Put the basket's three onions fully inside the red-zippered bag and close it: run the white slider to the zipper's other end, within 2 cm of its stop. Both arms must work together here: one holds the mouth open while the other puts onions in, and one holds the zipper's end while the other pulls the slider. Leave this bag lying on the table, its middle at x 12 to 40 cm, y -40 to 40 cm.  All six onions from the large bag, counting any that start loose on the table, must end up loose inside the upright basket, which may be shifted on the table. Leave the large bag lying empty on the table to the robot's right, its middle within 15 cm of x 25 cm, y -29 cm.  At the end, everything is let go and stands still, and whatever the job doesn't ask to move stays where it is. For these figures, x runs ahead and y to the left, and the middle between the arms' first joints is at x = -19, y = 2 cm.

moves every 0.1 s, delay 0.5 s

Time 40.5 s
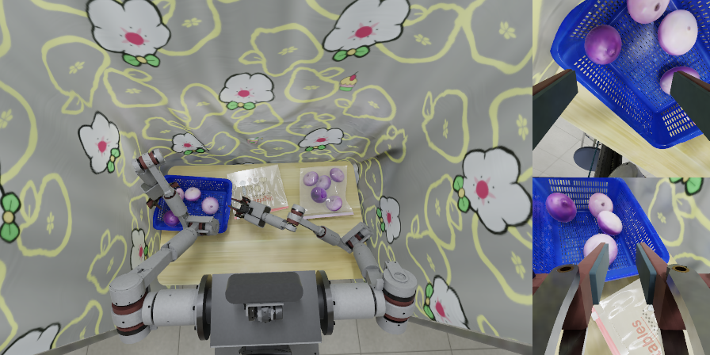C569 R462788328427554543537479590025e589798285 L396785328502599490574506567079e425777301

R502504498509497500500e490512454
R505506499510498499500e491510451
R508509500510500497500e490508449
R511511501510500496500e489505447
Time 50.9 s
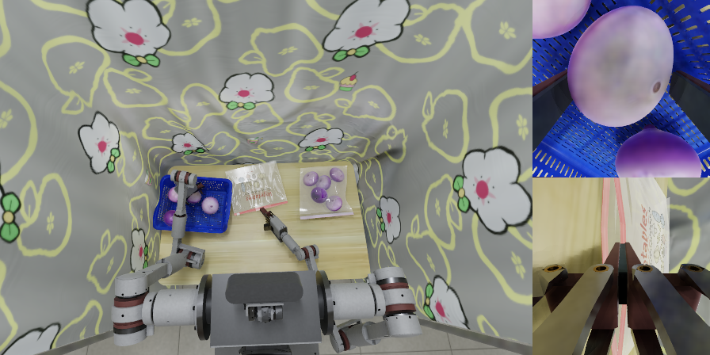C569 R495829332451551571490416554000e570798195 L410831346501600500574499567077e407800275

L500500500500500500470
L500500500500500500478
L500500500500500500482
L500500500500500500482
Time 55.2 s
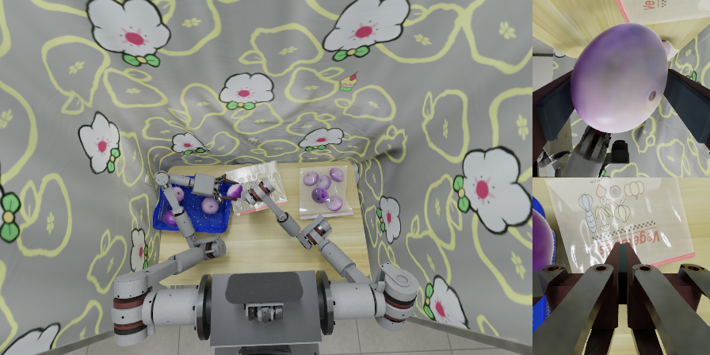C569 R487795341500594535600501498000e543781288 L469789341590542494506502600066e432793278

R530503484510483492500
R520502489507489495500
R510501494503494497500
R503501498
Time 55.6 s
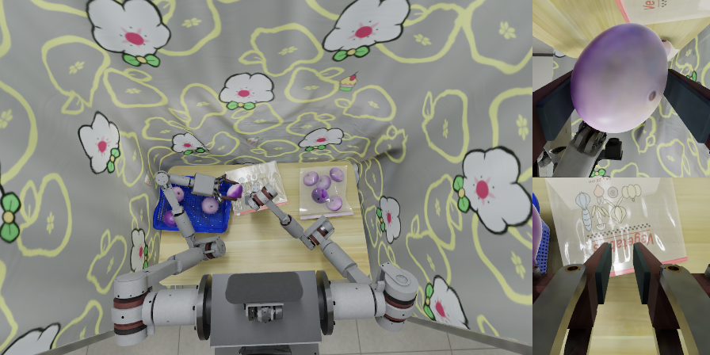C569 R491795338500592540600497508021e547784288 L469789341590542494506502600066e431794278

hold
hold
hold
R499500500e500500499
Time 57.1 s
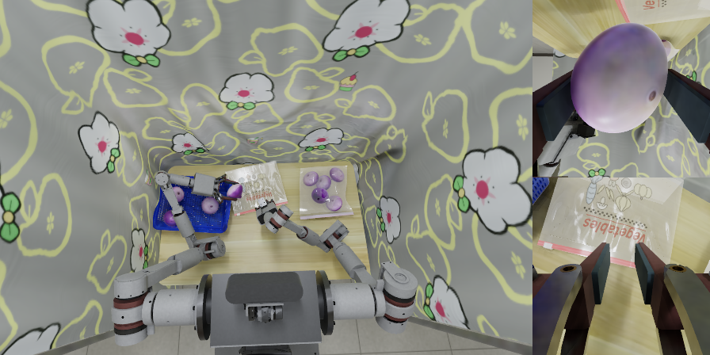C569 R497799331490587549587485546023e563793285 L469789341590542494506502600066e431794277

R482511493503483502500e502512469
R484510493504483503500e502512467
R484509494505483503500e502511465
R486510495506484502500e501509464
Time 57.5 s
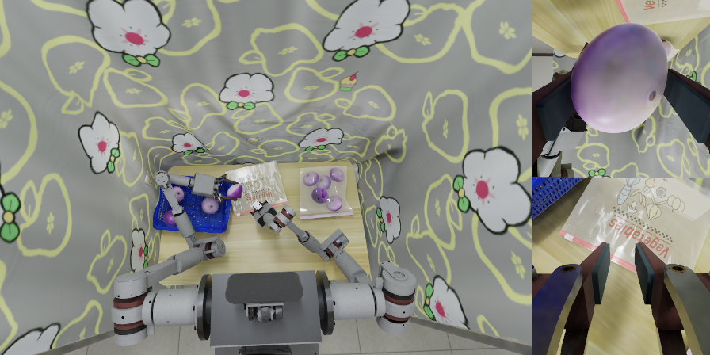C569 R489804329477586545574486566023e564798276 L469789341590542494506502600066e431794277

R487509495507484502500e502508463
R490508496508485503500e503507461
R493508497510487502500e503506460
R496508497511488501500e503504460
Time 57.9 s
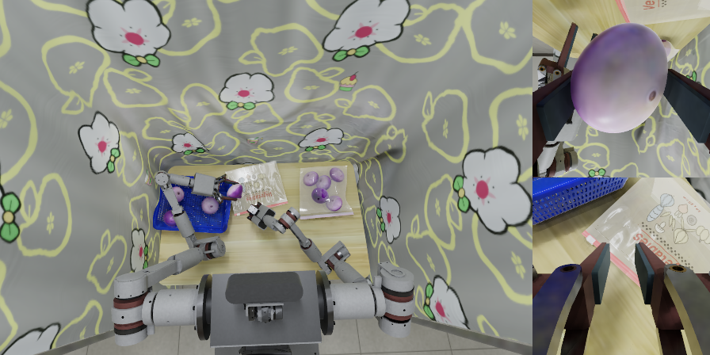C569 R481808326460582541552483584023e565803261 L469789341590542494506502600066e431794277

R498508497511489501500e502502460
R501508499511490500500e502500461
R504508499512491499500e501498462
R506508500512493499500e502497461
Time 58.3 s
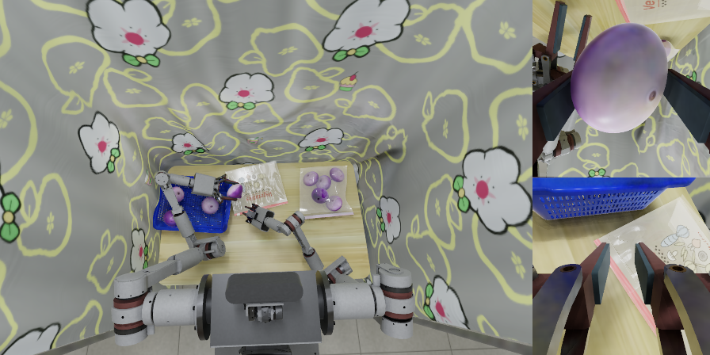C569 R476810325449575541534473590023e566806248 L469789341590542494506502600066e431794277

R509509500512494498500e502496462
R512509500512495496500e502494464
R514509500512496495500e502493465
R515509500512496495500e502492466
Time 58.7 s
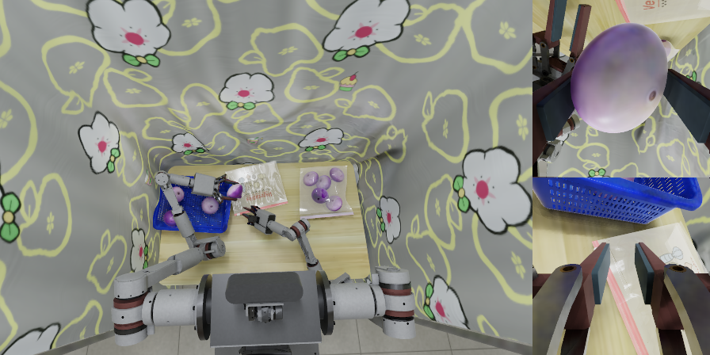C569 R475813325441567545518457588023e567807231 L469789341590542494506502600066e431794277

R517509499511497495500e502491468
R518509499510498494500e502491470
R519510498509499494500e502491473
R518509498509499494500e502490475
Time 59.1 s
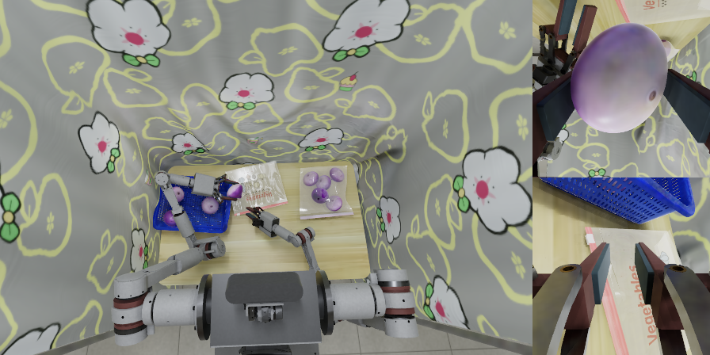C569 R480815327439559553506437577023e568805215 L469789341590542494506502600066e431794277

R518509498508499493500e501491478
R517508498506500494500e501491481
R515506498506500495500e501492483
R513505498505500495500e501493486
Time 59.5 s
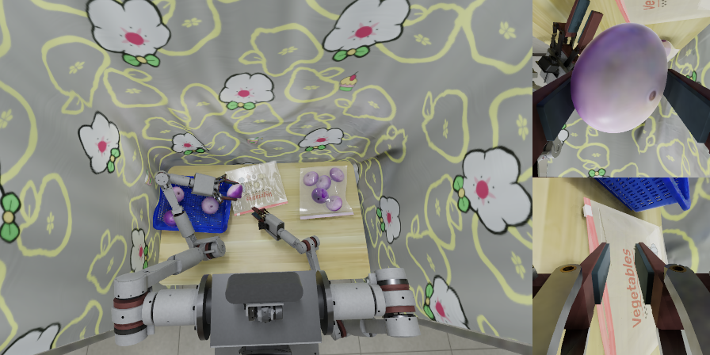C569 R487818327441554560498425566023e570801202 L469789341590542494506502600066e431794277

R510505497503500496500e500495490
R507503498502500497500e500496493
R504502499e500498496
Re500499498
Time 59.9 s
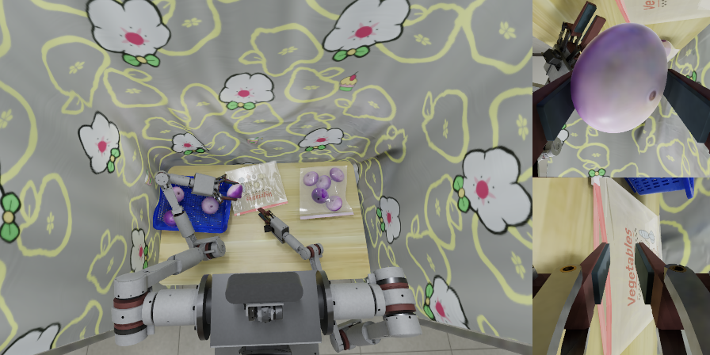C569 R493821327444552565491418557023e570798195 L469789341590542494506502600066e431794277

hold
hold
hold
hold
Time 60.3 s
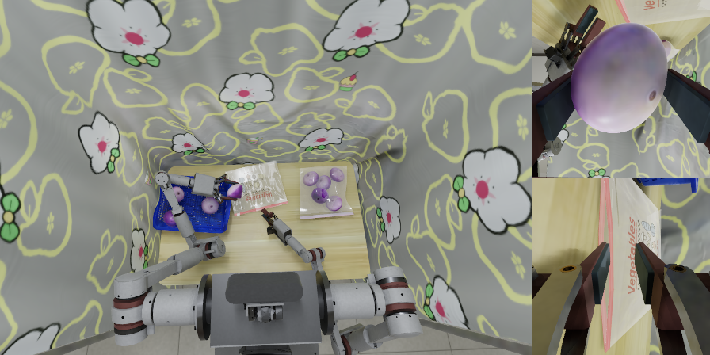C569 R497822326447551567487416553023e571796191 L469789341590542494506502600066e431794277

R500508505501500500500
R500517510
R499518512
R498513515
R497508516e506510519
R497505516e506510519
R497504513
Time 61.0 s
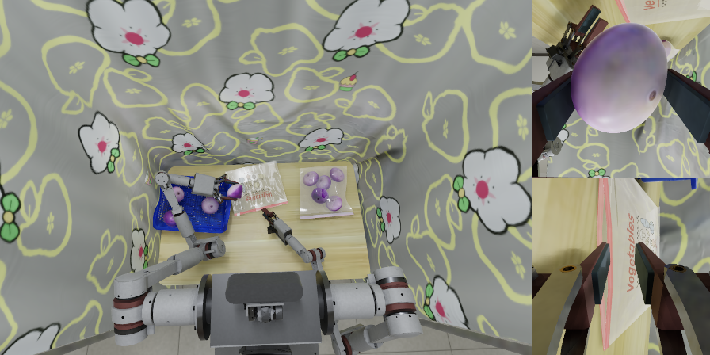C569 R497824328447550568487416552023e572797191 L469789341590542494506502600066e431794277

R497504511
R498502507
R500500502
hold
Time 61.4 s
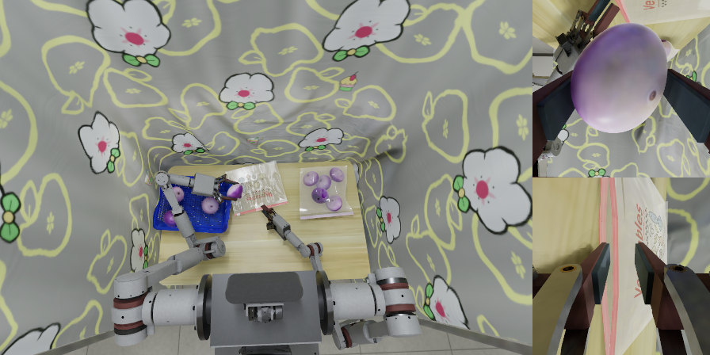C569 R496829335447550568487416552023e573800198 L469789341590542494506502600066e431794277

hold
R500499500
R499497500
R499498502
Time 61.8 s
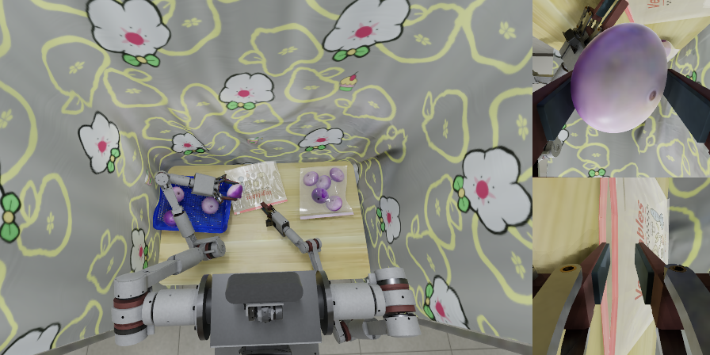C569 R495831337447551568487416552023e574802202 L469789341590542494506502600066e431794277

R499499504e506504507
R500499504e507504508
R499499504
R500502501501500499493
R500503499501500499493
R500504497500500500487
R501504497500500500491e509502501
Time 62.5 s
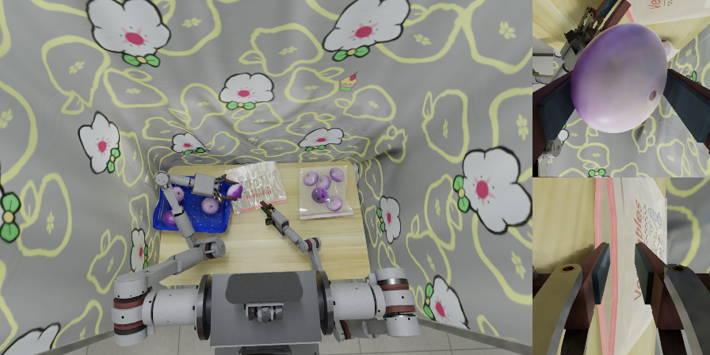C569 R495830338447550568488416553023e574802203 L469789341590542494506502600066e431794277

R501504497500500500486e510502502
R501504498500499500491
R500502499
hold
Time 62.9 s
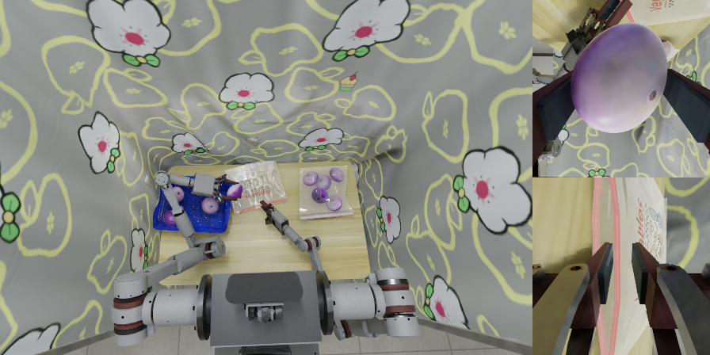C569 R495830339447550569487415552014e575803204 L469789341590542494506502600066e431794277

hold
hold
hold
hold
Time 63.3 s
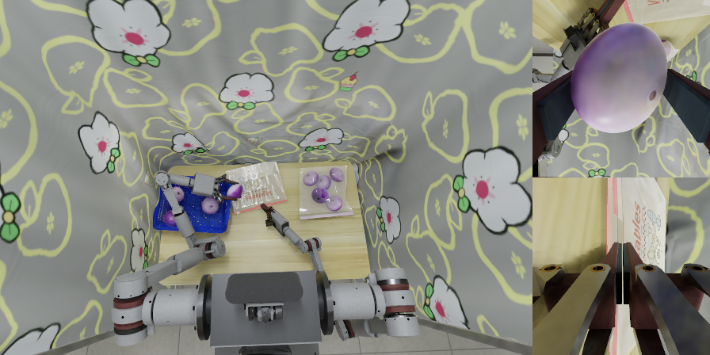C569 R495832338447550568486416552001e578803204 L469789341590542494506502600066e431794277

R502490500497502499499
R504480500495504499499
R505458503491508499499
R507445503486510499499
R502449506488513502499e450491528
R498464508491514502499e467494530
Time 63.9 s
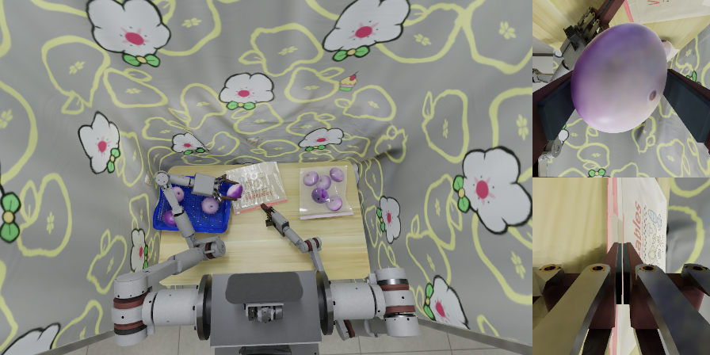C569 R496832337448552568486416553001e575803205 L469789341590542494506502600066e431794277

R495473507489518502499
R492472507486525506499
R490472508485526506499e498510582
R490474510486525504499e506507601
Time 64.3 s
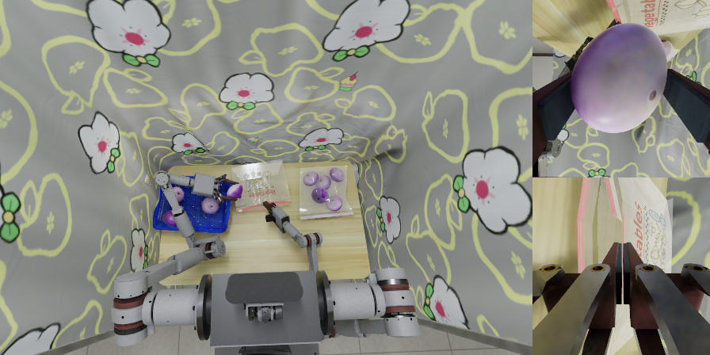C569 R498813338458564564495428569001e554798209 L469789341590542494506502600066e431794277

R491476512487526503499
R491479510486526504499
R492483508489527506499e504480576
R493485507493527508499e505481558
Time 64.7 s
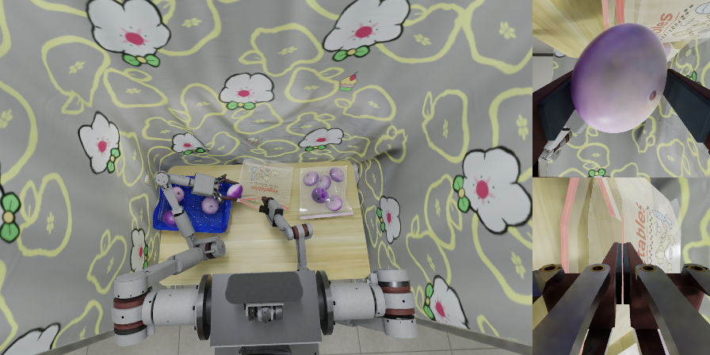C569 R496805339476577559525446581001e543795230 L469789341590542494506502600066e431794277

R494490505496528509499
R495494503496529509499
R494497500495528510499e502486528
R494497500496528510499e504487527
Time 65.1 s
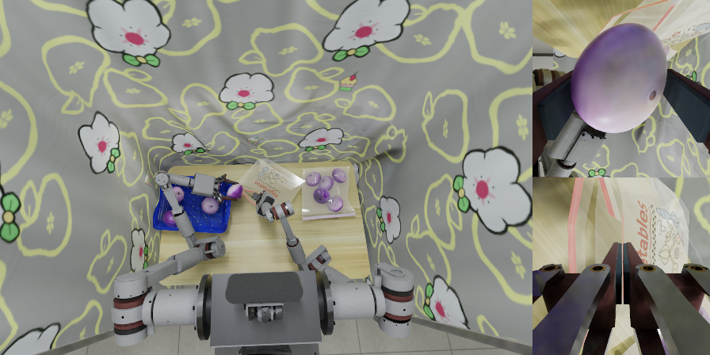C569 R493797342492588548561466572001e543793264 L469789341590542494506502600066e431794277

R495499500496528509499
R495499500496528509499
R496499499497521507499e502491515
R497499500498513505499e503494512
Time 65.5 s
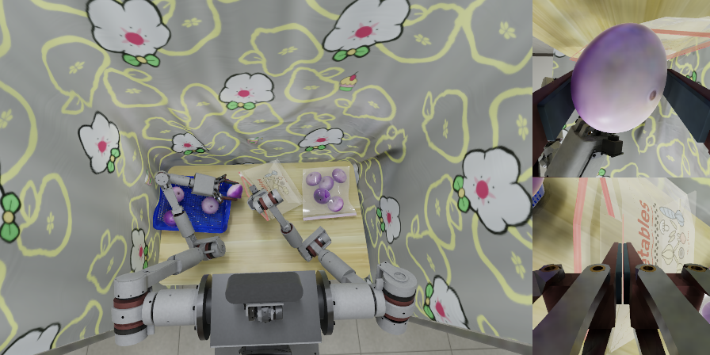C569 R490795342498591542590483541001e542786279 L469789341590542494506502600066e431794277

R499500500499506502499
hold
hold
hold
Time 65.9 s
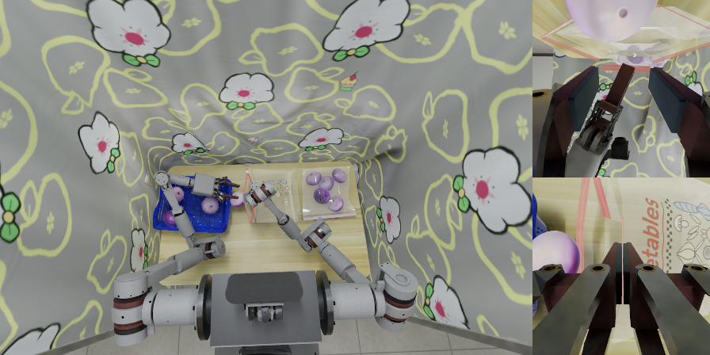C569 R489796341501593536600496506001e542782286 L469789341590542494506502600046e431794277

hold
hold
L500504498499504500532
L501507496497507500532
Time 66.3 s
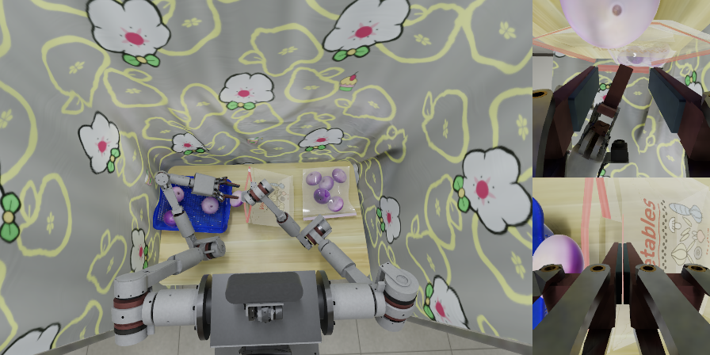C569 R487795341501594535600500498001e542781288 L469789341590542494506502600046e431794277

L502512495494512500522e471502512
L503516494493516500505e462500518
L502519493495511501500
L505516495498504501500
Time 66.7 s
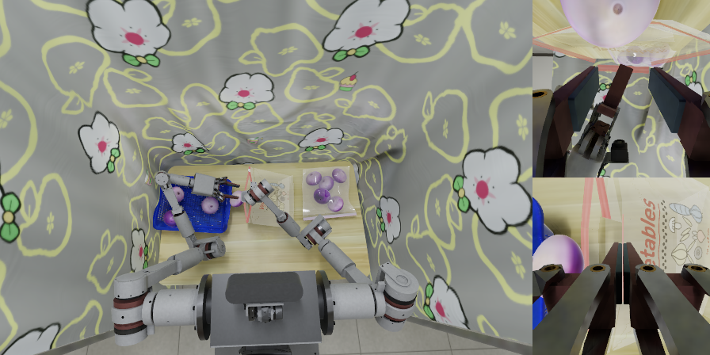C569 R487795341501594535600500498001e542781288 L470790340590542492508503600056e429794279

L507515495e485508491
L508515495e482510489
L504515495
L504511496
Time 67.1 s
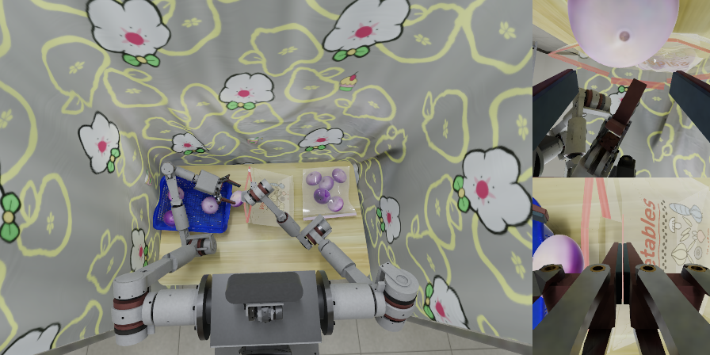C569 R487795341501594535600500498001e542781288 L471796338587540472525511596078e420794281

L502505498e490504496
Le490502498
L498501500500500500469
L499500500500500500469
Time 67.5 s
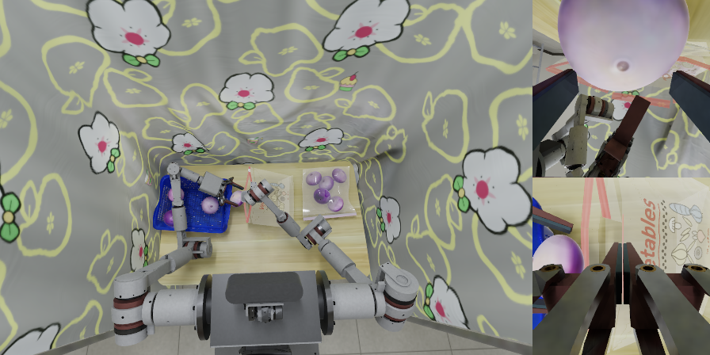C569 R487795341501594535600500498001e542781288 L473800337587541472526511596078e416796280

L499500500500500500478
L499500501e483502500
Le483502500
L497502499
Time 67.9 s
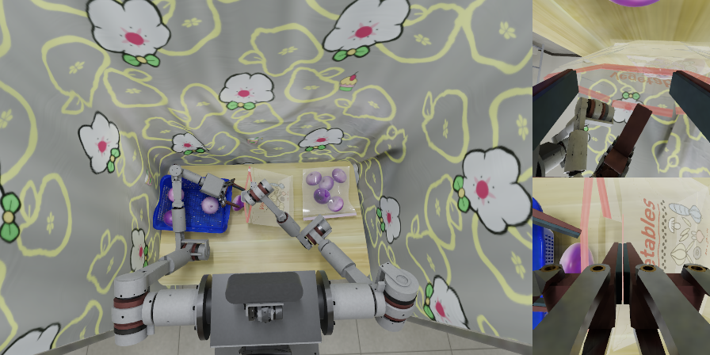C569 R487795341501594535600500498001e542781288 L474802336587541472526511596074e413797278

hold
hold
hold
hold
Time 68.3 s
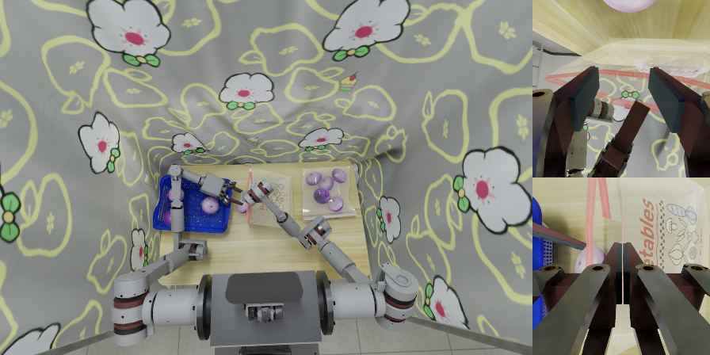C569 R488795340501594535600499498001e542781288 L474802336587541472526511596046e411797278

hold
hold
hold
hold
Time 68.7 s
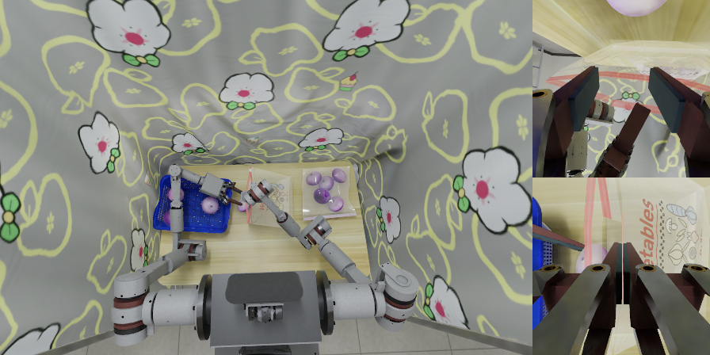C569 R488795340501594535600499498001e542781288 L474802336587541472526511596046e410798278

R507496500500500501499
R513492500500500503499
R519488501500500504499e521501515 L500501500503501505532
R524486501500500504499e526500519 L500501499505502510532e488497507
R527485503501500504499 L501502498510505518522e487493515
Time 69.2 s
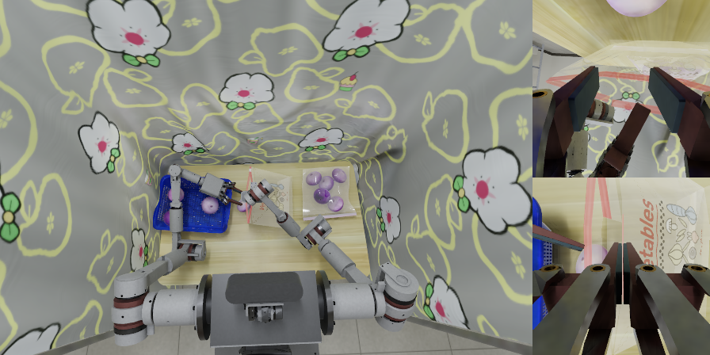C569 R488795340501594535600499498001e543781289 L474802336587541472526511596046e409798278

R525486502500500504499 L499504498515507525505
R525486501500501504499 L502503498517508527500
R525485501500501505499e522499513 L503505498516508527500
R525485501500500505499e524498515 L505507497516507528500
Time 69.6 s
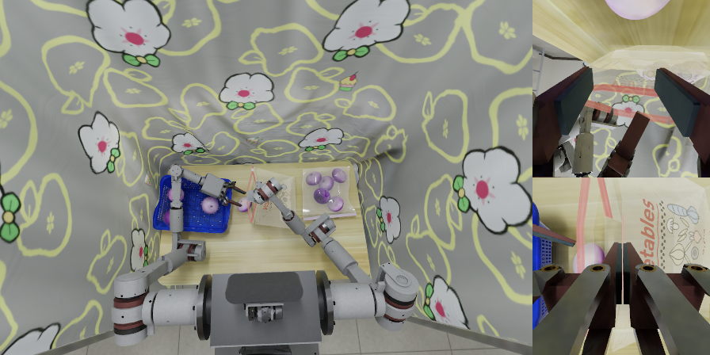C569 R493792340497594534600504499001e547781291 L474803336585545472526511596065e408797279

R526485503501500504499 L506508497516506529500
R521487501501500503499 L508510495515507528500
R517490501500500503499 L509511495514507527500
R509495501 L507508497511505521500
